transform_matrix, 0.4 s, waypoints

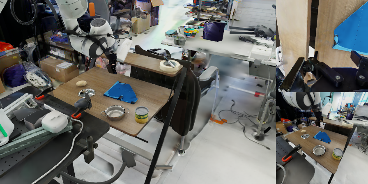R 682 -29 133, 46 11 -88, -86 -22 -47, 77. Camera -174 -803 705, 68 50 -54, 59 -81 0
matrix: 0.242 -0.855 0.459 0.682 -0.970 -0.217 0.107 -0.029 0.008 -0.471 -0.882 0.133; gripper: 0.077

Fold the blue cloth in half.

matrix: 0.246 -0.872 0.424 0.661 -0.969 -0.220 0.109 -0.031 -0.002 -0.438 -0.899 0.146; gripper: 0.085
